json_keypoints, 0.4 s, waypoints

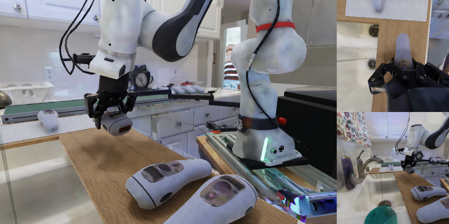R 478 16 76, 19 -29 -94, -85 -52 -1, 62. Camera 400 591 237, -16 -96 -22, -99 17 0
{"arm": {"points": [454.3, 50.9, 188.3, 512.4, 36.9, 76.5, 442.6, -5.6, 75.4]}}

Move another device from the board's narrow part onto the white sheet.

{"arm": {"points": [444.5, 53.2, 198.1, 483.6, 29.1, 85.2, 448.1, 7.1, 85.4]}}
